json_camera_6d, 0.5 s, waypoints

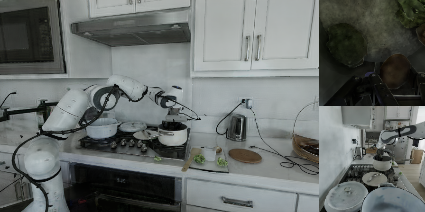R 78 192 1186, -9 91 41, -99 -6 -9, 39. Camera 476, -1 -99 -16
{"arm": {"position": [0.078, 0.192, 1.186], "rotation": [0.061, 0.414, -0.908, -0.994, -0.056, -0.093], "gripper": 0.039}}

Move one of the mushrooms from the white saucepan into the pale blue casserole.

{"arm": {"position": [0.069, 0.076, 1.142], "rotation": [0.074, 0.419, -0.905, -0.993, -0.048, -0.104], "gripper": 0.039}}
